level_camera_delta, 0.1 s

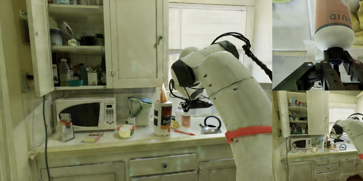R 386 268 1070, -5 75 66, -99 2 -10, 27. Camera 431, 0 10 99, 100 1 0

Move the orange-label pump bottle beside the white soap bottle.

R499509511502498502473
